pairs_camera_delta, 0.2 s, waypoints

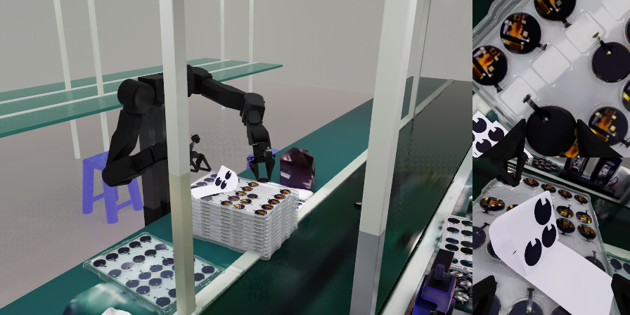R -135 47 1711, 78 51 -36, -41 0 -91, 99. L 108 82 1695, 12 99 -3, -96 11 -25, 44. Camera 861, 0 -94 -34

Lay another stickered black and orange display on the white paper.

L: position x=+6 y=-24 z=+24 rotation rx=-0.9 ry=-3.0 rz=-0.5 grip=-7
